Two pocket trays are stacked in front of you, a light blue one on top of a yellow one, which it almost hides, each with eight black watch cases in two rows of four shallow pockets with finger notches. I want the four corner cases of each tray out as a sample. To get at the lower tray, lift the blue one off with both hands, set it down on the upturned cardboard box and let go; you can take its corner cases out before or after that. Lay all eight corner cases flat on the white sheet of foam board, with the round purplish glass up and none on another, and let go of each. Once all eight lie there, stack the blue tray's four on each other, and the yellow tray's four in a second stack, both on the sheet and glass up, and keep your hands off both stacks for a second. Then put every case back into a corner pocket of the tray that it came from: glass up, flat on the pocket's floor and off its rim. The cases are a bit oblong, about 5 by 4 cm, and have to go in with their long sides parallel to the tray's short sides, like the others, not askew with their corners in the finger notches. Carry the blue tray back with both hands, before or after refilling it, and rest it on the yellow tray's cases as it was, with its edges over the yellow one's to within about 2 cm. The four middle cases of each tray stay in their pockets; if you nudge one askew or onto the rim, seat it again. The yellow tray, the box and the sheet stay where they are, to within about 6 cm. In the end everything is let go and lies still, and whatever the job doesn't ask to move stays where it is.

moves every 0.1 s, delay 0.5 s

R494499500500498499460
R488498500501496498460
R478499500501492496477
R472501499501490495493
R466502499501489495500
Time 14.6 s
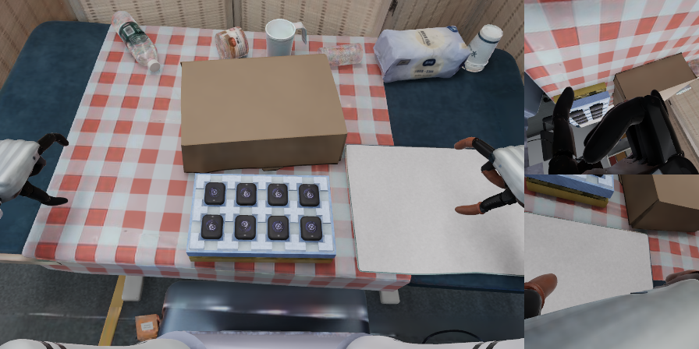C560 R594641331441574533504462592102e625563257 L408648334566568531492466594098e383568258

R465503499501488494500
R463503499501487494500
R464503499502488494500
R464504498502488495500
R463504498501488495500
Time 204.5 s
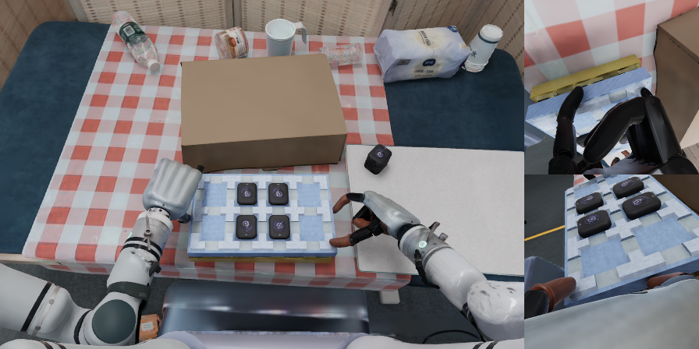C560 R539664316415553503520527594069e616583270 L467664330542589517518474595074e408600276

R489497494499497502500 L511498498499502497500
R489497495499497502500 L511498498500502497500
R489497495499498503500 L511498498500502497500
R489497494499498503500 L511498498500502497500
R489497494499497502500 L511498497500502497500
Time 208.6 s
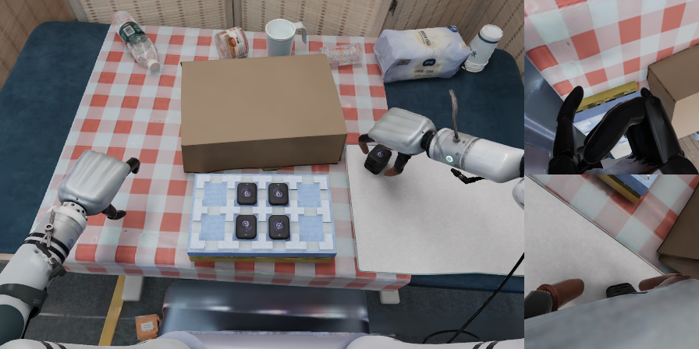C560 R564661353482598491441497581053e609558289 L438654328545588516520473594074e389576271

R502501505502496497500
R502502504502497497500
R501503505502497497500
R502504505502496497500
R502503505502496498500
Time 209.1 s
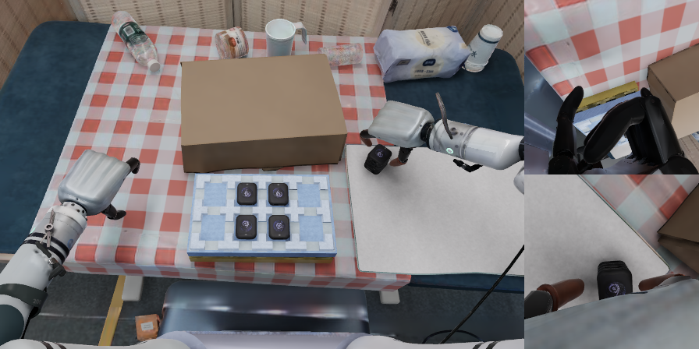C560 R567661358493600496432498573053e606558292 L438654328545588516520473594074e389576271

R501502504
R499501502
hold
hold
hold
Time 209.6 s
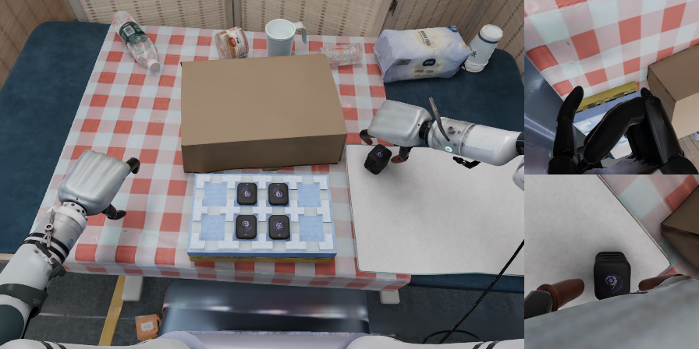C560 R569663361499600499427500569053e605560294 L438654328545588516520473594074e389576271

hold
R500504500
R500507500
R500508499
R501508499
R501506499
R501506499
R501506500
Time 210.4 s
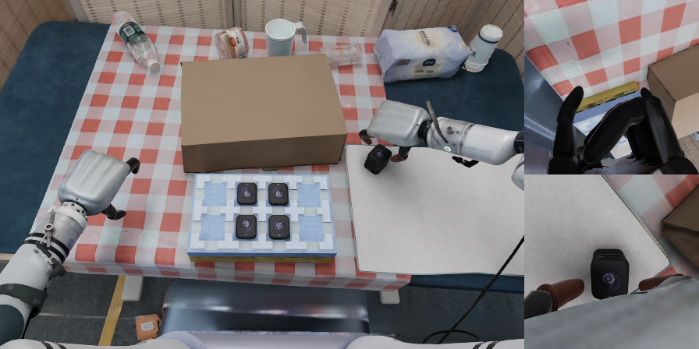C560 R569664362499600500426499568053e604561294 L438654328545588516520473594074e389576271

R501505499500501499469
R501503499500501499469
R500501499499501501485
R501501499499500500486
R501501499500500500486
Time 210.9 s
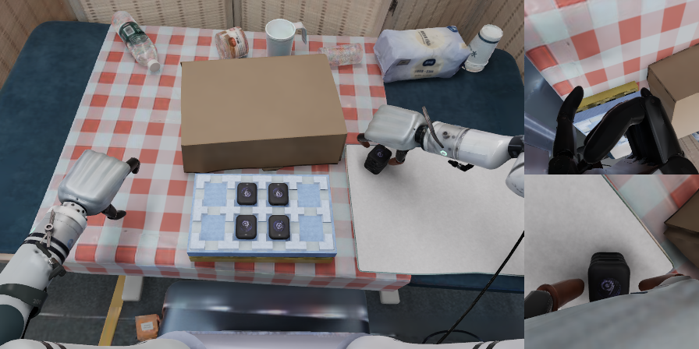C560 R568667362499600500426499568053e603564295 L438654328545588516520473594074e389576271

hold
hold
hold
hold
R500494499
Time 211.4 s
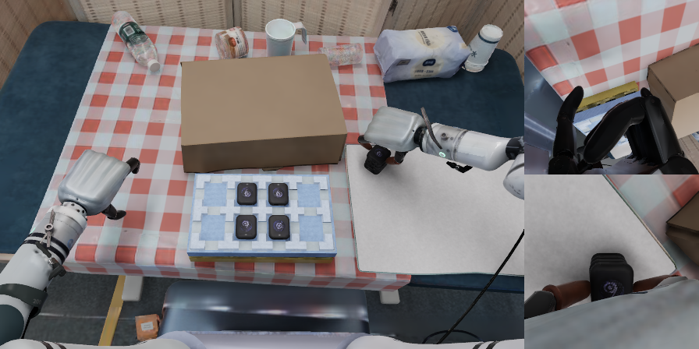C560 R569668362500600500427500568039e603565295 L438654328545588516520473594074e389576271

R499487499
R494477498500498500490
R488471497501497500490
R480471493501495500490
R476474490501494500490
R472479488501493500490
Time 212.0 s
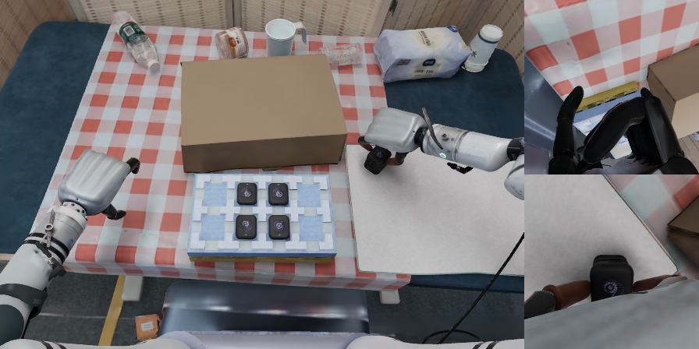C560 R569667360500600499427500568039e604563294 L438654328545588516520473594074e389576271

R471482486500494501490
R470485485500493501490
R469487486501493500490
R468489485501493500490
R468491484500493501490
